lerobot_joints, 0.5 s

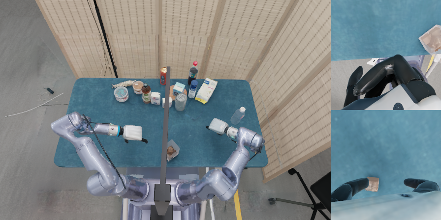R joints 54 -74 -41 -57 -92 79 6, 407 -320 88, -1 -3 -100, 48 88 -3, 57, tips -13 90 122, -24 138 140, -27 79 86, -39 82 70, -56 79 65. L joints -70 -53 24 -91 127 71 -16, 272 163 187, -24 -4 -97, -1 -100 5, 97, tips 14 75 133, 26 160 137, 30 80 88, 41 82 68, 57 79 64. Camera -136 0 1289, 50 0 -87, 4 -100 2
{"right_j1.pos": 54.0, "right_j2.pos": -73.6, "right_j3.pos": -41.2, "right_j4.pos": -57.0, "right_j5.pos": -91.7, "right_j6.pos": 78.9, "right_j7.pos": 6.4, "right_grip.pos": 56, "right_thumb_x.pos": -12.9, "right_thumb_y.pos": 90.1, "right_thumb_z.pos": 122.4, "right_index_x.pos": -24.1, "right_index_y.pos": 137.6, "right_index_z.pos": 140.2, "right_middle_x.pos": -26.9, "right_middle_y.pos": 78.9, "right_middle_z.pos": 86.5, "right_ring_x.pos": -39.3, "right_ring_y.pos": 82.3, "right_ring_z.pos": 70.4, "right_little_x.pos": -55.9, "right_little_y.pos": 78.6, "right_little_z.pos": 64.6, "left_j1.pos": -69.8, "left_j2.pos": -53.1, "left_j3.pos": 24.3, "left_j4.pos": -90.8, "left_j5.pos": 127.3, "left_j6.pos": 71.0, "left_j7.pos": -15.6, "left_grip.pos": 96, "left_thumb_x.pos": 13.7, "left_thumb_y.pos": 74.8, "left_thumb_z.pos": 133.5, "left_index_x.pos": 26.0, "left_index_y.pos": 159.6, "left_index_z.pos": 137.4, "left_middle_x.pos": 30.3, "left_middle_y.pos": 79.8, "left_middle_z.pos": 87.8, "left_ring_x.pos": 40.7, "left_ring_y.pos": 82.4, "left_ring_z.pos": 68.2, "left_little_x.pos": 57.5, "left_little_y.pos": 78.8, "left_little_z.pos": 64.2}

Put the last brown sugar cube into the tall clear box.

{"right_j1.pos": 47.9, "right_j2.pos": -77.5, "right_j3.pos": -37.1, "right_j4.pos": -54.2, "right_j5.pos": -84.2, "right_j6.pos": 75.1, "right_j7.pos": -1.8, "right_grip.pos": 63, "right_thumb_x.pos": -12.8, "right_thumb_y.pos": 90.3, "right_thumb_z.pos": 122.1, "right_index_x.pos": -24.1, "right_index_y.pos": 137.2, "right_index_z.pos": 140.2, "right_middle_x.pos": -26.9, "right_middle_y.pos": 78.9, "right_middle_z.pos": 86.5, "right_ring_x.pos": -39.3, "right_ring_y.pos": 82.3, "right_ring_z.pos": 70.4, "right_little_x.pos": -55.9, "right_little_y.pos": 78.6, "right_little_z.pos": 64.6, "left_j1.pos": -69.8, "left_j2.pos": -53.1, "left_j3.pos": 24.3, "left_j4.pos": -90.8, "left_j5.pos": 127.3, "left_j6.pos": 71.0, "left_j7.pos": -15.6, "left_grip.pos": 100, "left_thumb_x.pos": 13.6, "left_thumb_y.pos": 75.4, "left_thumb_z.pos": 133.2, "left_index_x.pos": 26.1, "left_index_y.pos": 158.8, "left_index_z.pos": 137.7, "left_middle_x.pos": 30.3, "left_middle_y.pos": 79.8, "left_middle_z.pos": 87.8, "left_ring_x.pos": 40.7, "left_ring_y.pos": 82.4, "left_ring_z.pos": 68.1, "left_little_x.pos": 57.5, "left_little_y.pos": 78.8, "left_little_z.pos": 64.2}
